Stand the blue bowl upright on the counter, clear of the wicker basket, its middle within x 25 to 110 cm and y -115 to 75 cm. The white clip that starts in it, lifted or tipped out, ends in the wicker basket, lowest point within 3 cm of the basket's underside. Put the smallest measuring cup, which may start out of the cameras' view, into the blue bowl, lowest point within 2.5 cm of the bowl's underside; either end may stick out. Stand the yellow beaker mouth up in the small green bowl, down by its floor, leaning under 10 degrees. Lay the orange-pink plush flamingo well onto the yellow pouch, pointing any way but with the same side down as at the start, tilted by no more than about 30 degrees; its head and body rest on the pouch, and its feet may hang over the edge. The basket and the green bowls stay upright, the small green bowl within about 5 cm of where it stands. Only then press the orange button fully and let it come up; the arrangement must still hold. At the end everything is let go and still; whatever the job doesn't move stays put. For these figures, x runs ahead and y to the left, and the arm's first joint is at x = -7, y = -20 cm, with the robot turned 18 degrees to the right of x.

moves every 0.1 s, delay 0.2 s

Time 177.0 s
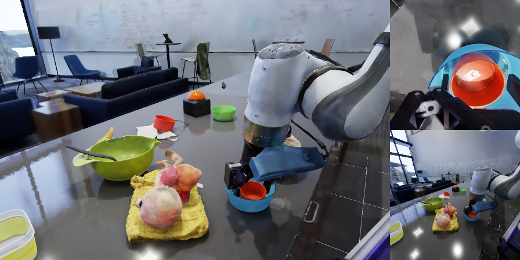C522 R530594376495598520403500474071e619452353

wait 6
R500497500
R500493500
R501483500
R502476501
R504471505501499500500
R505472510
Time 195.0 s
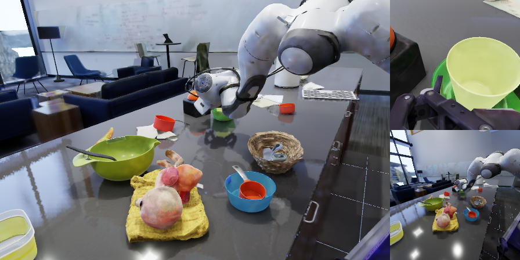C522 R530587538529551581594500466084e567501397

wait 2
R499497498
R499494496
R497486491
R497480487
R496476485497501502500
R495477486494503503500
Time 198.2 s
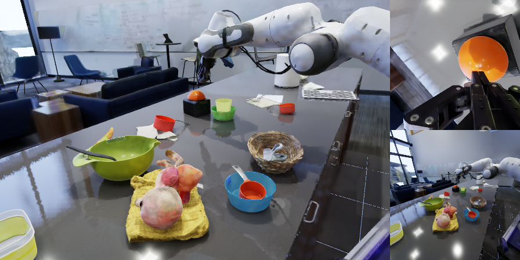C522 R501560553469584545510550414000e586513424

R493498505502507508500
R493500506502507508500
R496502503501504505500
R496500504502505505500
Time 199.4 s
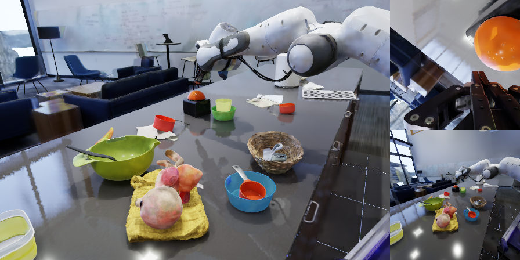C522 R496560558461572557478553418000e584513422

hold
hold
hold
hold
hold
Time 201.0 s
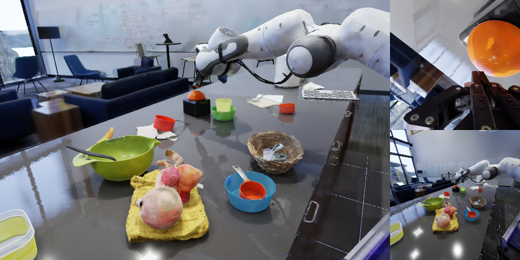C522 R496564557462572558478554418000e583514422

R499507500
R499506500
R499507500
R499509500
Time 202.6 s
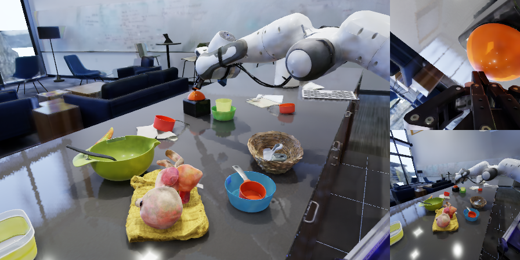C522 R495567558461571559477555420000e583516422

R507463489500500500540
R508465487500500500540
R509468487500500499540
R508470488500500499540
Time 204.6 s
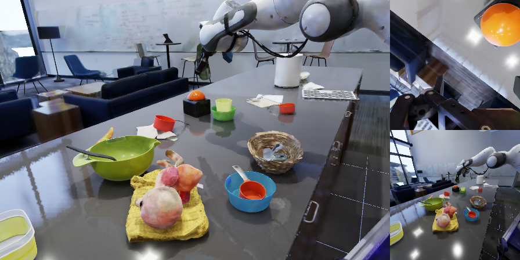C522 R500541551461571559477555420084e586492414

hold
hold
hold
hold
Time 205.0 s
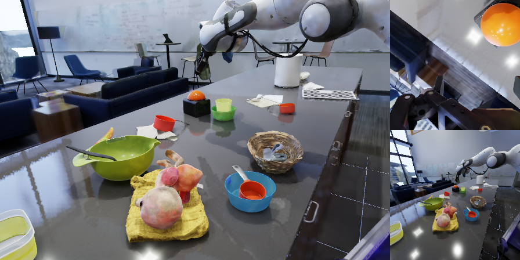C522 R500541551461571559477555420084e586492414

hold
hold
hold
hold
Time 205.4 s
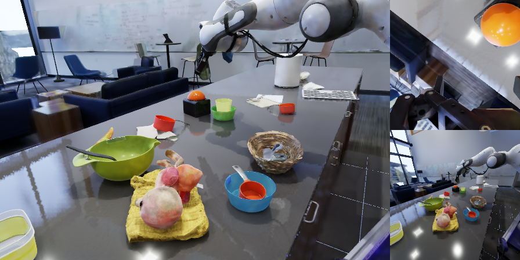C522 R500541551461571559477555420084e586492414

done
